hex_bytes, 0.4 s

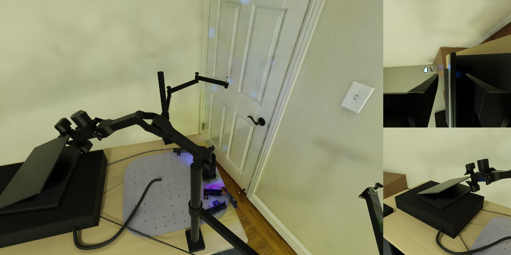R -606 606 663, -93 35 11, 35 94 3, 42. Camera 771, 0 63 78, 100 0 0

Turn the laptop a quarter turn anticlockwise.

81F8127A680080080081D
